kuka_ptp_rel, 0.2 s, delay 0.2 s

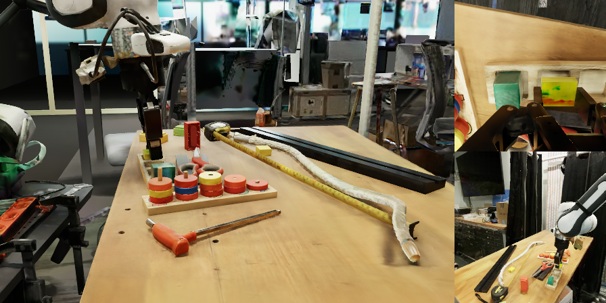R joints -13 -11 12 -153 9 147 -27, 433 -6 56, 9 2 -100, -32 95 -1, 33. Camera 600 -754 265, -4 96 -27, 100 5 0

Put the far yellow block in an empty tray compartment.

PTP_REL {A1 -0.18, A2 0.06, A3 0.16, A4 0.08, A5 0.03, A6 0.00, A7 -0.02}
GRIP(0.3)
